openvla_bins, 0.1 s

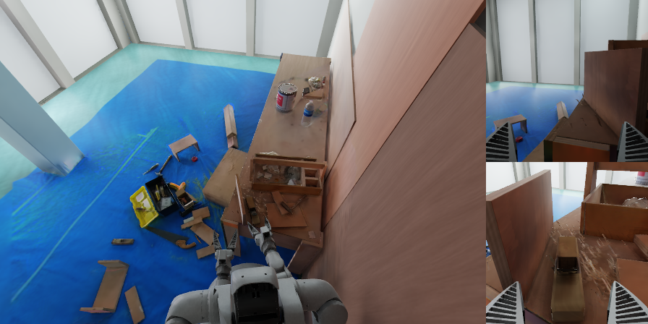R 87 365 1307, -22 -39 89, 97 -21 15, 99. L -104 412 1272, -1 -72 70, 100 -1 0, 119. Camera 1313, -2 -63 -77

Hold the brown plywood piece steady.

done
